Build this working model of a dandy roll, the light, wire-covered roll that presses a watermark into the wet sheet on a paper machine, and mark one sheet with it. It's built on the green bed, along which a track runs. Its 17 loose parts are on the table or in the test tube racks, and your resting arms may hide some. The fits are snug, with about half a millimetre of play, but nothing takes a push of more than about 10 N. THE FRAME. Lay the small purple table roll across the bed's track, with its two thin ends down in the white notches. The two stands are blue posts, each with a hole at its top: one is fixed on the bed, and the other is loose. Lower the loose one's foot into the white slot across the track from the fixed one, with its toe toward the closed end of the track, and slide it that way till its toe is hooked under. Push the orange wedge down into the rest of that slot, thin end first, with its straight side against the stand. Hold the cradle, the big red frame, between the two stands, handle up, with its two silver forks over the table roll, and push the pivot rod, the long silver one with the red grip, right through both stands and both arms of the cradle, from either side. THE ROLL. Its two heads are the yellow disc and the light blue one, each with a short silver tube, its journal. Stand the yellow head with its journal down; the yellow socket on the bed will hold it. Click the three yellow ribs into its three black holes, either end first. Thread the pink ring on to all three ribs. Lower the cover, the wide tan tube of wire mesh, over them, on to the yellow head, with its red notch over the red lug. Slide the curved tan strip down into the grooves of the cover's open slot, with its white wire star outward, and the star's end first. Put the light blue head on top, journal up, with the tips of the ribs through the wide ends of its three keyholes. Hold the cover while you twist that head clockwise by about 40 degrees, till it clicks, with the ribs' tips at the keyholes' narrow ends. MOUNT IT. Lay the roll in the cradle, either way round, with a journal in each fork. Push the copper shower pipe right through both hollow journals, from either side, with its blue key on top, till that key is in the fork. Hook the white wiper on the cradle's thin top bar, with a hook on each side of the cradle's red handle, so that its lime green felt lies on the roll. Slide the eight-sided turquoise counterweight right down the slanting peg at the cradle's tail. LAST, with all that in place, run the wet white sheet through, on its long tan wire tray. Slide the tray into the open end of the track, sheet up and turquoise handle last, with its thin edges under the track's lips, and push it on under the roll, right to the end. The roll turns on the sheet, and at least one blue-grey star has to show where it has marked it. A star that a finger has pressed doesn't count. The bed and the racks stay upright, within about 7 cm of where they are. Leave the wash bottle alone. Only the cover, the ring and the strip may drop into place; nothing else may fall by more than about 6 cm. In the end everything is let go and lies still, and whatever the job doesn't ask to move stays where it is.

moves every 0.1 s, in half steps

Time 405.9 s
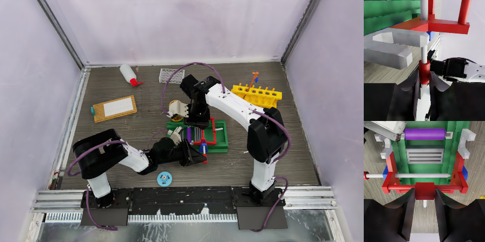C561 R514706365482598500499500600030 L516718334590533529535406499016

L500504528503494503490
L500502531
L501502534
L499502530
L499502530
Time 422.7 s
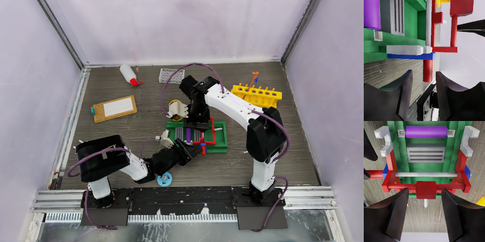C561 R514706365482598500500501600052 L509716343570526566535406500036

R508454496509500508500 L441446455502508494500
R509438492511506509500 L433466471507514503500
R507432488512512507500 L425492485515522517500
R509438486509514505500 L419516491515524525500
R496450471509528508500 L417520507524530527540
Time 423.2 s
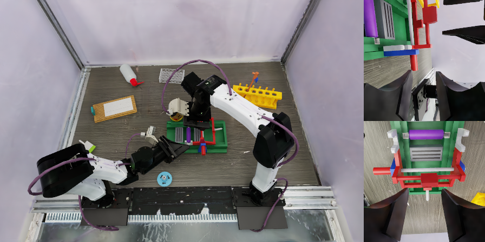C561 R513698363476597505501495600052 L496705343573518566532406490042

R486460457511542509500 L425520506529538528540
R491474464508540506500 L447530496523536526540
R486490463509548505488 L453532495525540526514
R482500468511556506488 L459526493531546525509
R476512460512564507491 L448526510540546524500
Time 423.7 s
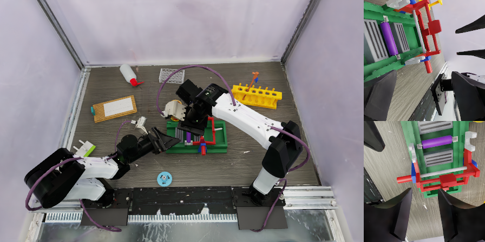C561 R507695352472595512520493598041 L484707352578517560541414472087

R467508455515566510500 L445526520544544522500
R465504461518572512500 L460518514549550519500
R464506468519576515500 L468504518554552516500
R464512468519578515500 L476488527560550512500
R464514471520578516500 L478484531564548510500
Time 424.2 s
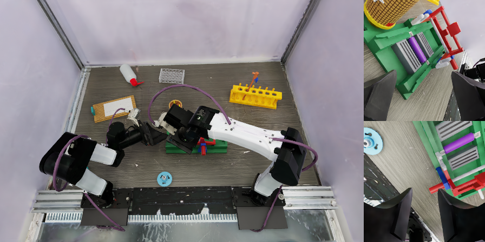C561 R498698338473593524548491587040 L473712362585515551545428447087

R463514473520578516500 L479490529564546510500
R462512474522578518500 L479498529562544512500
R462516477523580516500 L482500532561540511500
R462524477521580515500 L484500533561538511500
R464534478521580512500 L487502536561536511500
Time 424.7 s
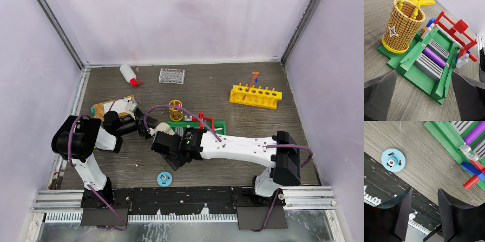C561 R489701325476589538575492566040 L468713374592506539537454419087

R462534480523580513500 L488506537558534511500
R461528481524580515500 L497508542558532511500
R459520484526578516500 L504510542556532510500
R459520487529578515500 L520512542552530509500
R466522491528574513500 L529512537546526509500
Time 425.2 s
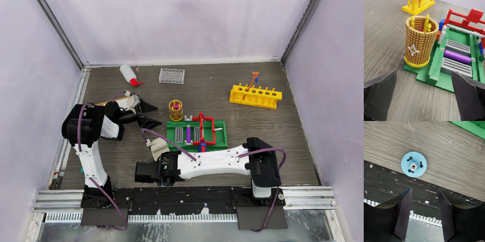C561 R479709313487586549594495534040 L468714387596500527527487405087

R482516506526560509500 L528510520533520506500
R491514514525552507500 L532508505522516505500
R495510522525546507500 L538510492507514503500
R494510521526542506500 L537510489503512503500
R492512519524536502500 L533508491500510503500
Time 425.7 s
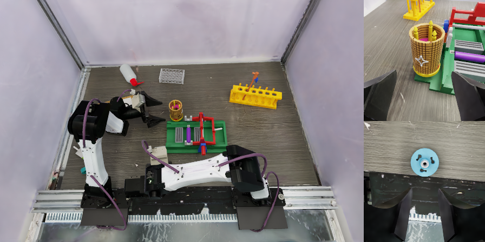C561 R473714309496584555600499509040 L472714391598499521521502402087

R500506523523528500500 L522512492496506502500
R502504530521522499500 L515514491493504502500
R506502533521518499500 L510516490490504502500
R504504534523516498500 L509516489490504502500
R504510534523514498500 L509514489490504502500
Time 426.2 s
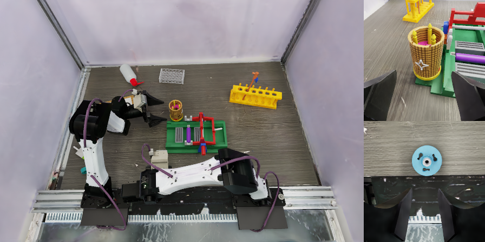C561 R472717308500583556600501499040 L474713391598498520520505402087

R501510534521512496500 L509514489490504502500
R504504534521510496500 L507514488490504502500
R504500534521508496500 L503510493492502501500
R504496534521506496500 L501506496
R504492534521506496500 L500504497
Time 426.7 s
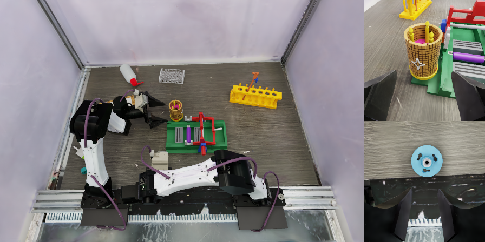C561 R472719308502583556600501496040 L475715390598500519519501402087

R504492534521504496500
R504492534519504495500
R506494531518502494500
R507494526515502494500
R506492521513502497500
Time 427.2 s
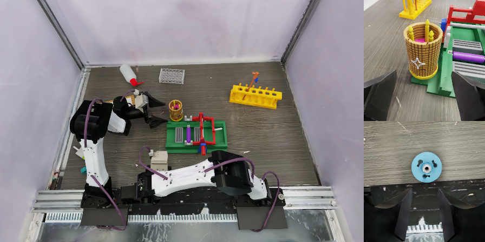C561 R472719310504579561600500494040 L475715390598500519519501402087

R503494515508502499500
R502496510
R499498504
hold
hold
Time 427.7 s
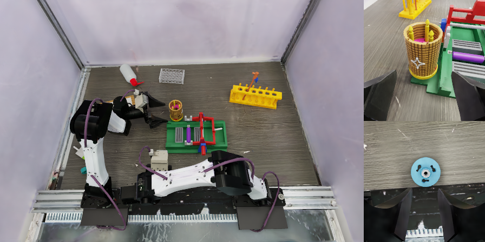C561 R472718312504577564600499494040 L475715390598500519519500402087

hold
R501514506497504500500
R501524514497508500500
R502536520497512500500
R502546523497514500500
R501540514497510500500
R504540511497506500500
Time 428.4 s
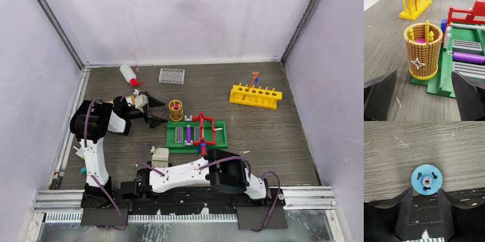C561 R472722316508576564599500488040 L475715390598500519519501402087

R507538508
R507538511
R507532508
R505530507
R506532505
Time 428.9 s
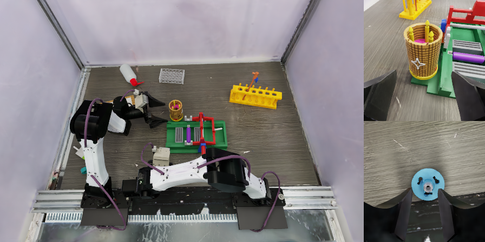C561 R472725318508577564599501486040 L475715390598500519519501402087

R508534506
R509536508
R509534508
R509528505
R509522502
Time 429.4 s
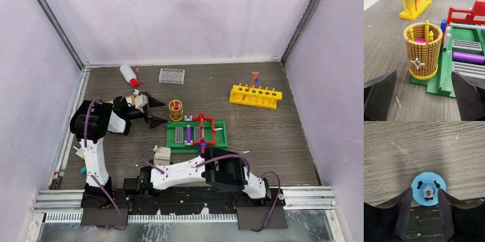C561 R472728319508577564599502485040 L475715390598500519519501402087

R508518499
R510518498498496496500
R508516499
R504510498
hold
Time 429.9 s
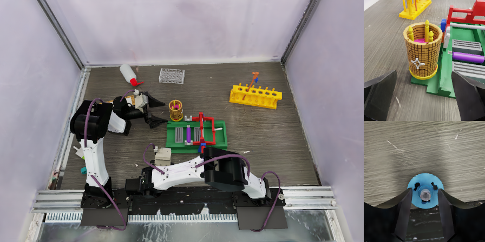C561 R473730319508577564599500487040 L475715390598500519519501402087

hold
hold
R501500498498502499465
R501500498498502499465
R501500498498502499476
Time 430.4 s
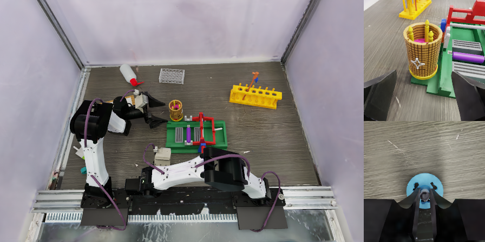C561 R473730319508577564599500487015 L475715390598500519519501402087

R501500498498502499491
R501500498497502500491
R501500498498502499491
hold
hold
hold
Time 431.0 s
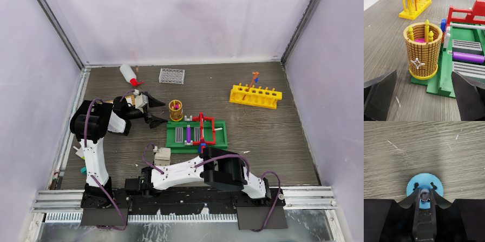C561 R473730319509577563599499487015 L475715390598500519519501402087

hold
hold
hold
hold
R498478499498498506490
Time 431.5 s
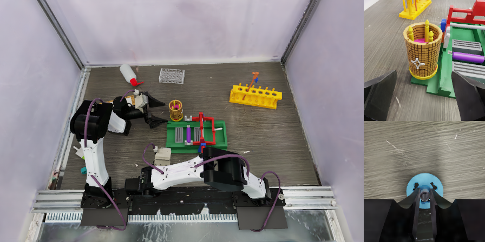C561 R473730319509577563599499487015 L475715390598500519519501402087

R498454499500496510490
R499426517500482510490
R501398537501470511490
R503388559504456511490
R502394574505448509490
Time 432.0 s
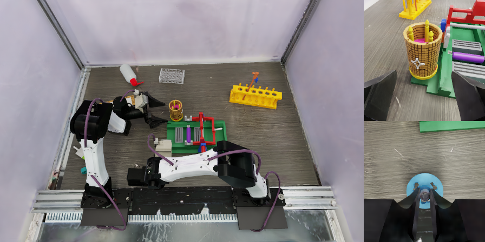C561 R475720324501579562600501496015 L475715390598500519519501402087

R499416577508442506490
R494432575507436503490
R489440574509434505490
R485436573509432508490
R482432573511432509490
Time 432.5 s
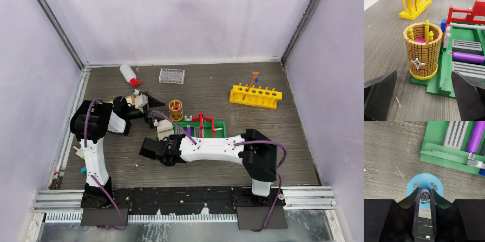C561 R479711338485580558597499526015 L475715390598500519519501402087

R479430573511430512490
R478432572513430513490
R480434572513430513490
R480434569514430511490
R480432569516430513490
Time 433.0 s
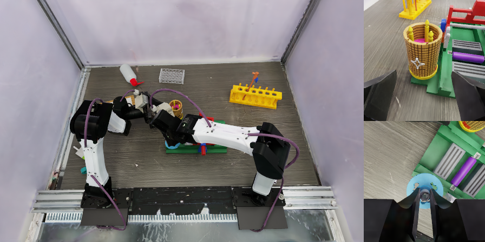C561 R482707352468582548583499556015 L475715390598500519519501402087

R476426571516430515490
R470416576518428519490
R465414578519428521490
R470424576519428518490
R473444571516428513490
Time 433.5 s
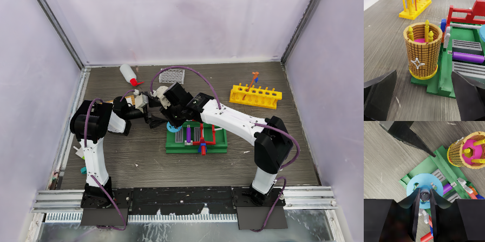C561 R483698367451579536560502580015 L475715390598500519519501402087

R480454566514428509490
R483456566514428509490
R485456563514428509490
R486458561512428510490
R489464555512432510490
